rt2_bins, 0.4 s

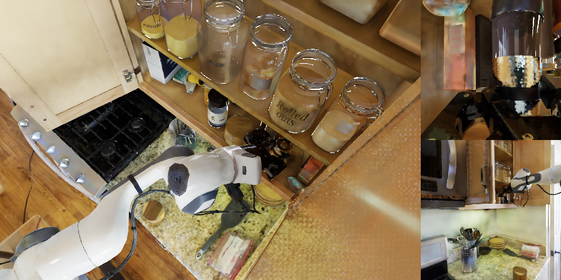R 853 -302 636, 84 -30 -45, 34 94 1, 53. Camera 463 -385 1361, 34 31 -89, 68 -73 1

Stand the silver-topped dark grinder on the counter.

0 128 128 128 128 128 128 219
